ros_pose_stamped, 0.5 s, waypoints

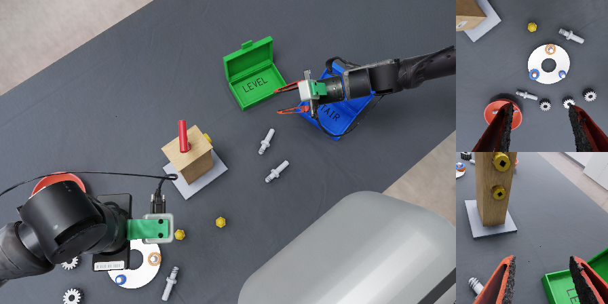R 404 -248 176, 54 77 -35, 84 -47 27, 39. L 352 179 327, 0 1 -100, -80 59 1, 48. Camera 222 61 919, 21 -17 -96, -63 -77 0
right_pose: {position: {x: 0.4044, y: -0.2482, z: 0.1760}, orientation: {x: -0.665, y: -0.481, z: -0.539, w: 0.188}}
right_gripper: {position: 0.0394}
left_pose: {position: {x: 0.3516, y: 0.1786, z: 0.3272}, orientation: {x: -0.450, y: 0.893, z: 0.006, w: 0.000}}
left_gripper: {position: 0.0480}

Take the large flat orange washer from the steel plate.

right_pose: {position: {x: 0.4340, y: -0.1150, z: 0.1722}, orientation: {x: -0.518, y: -0.483, z: -0.523, w: 0.475}}
right_gripper: {position: 0.0400}
left_pose: {position: {x: 0.3342, y: 0.2111, z: 0.1595}, orientation: {x: -0.433, y: 0.902, z: 0.002, w: -0.001}}
left_gripper: {position: 0.0464}
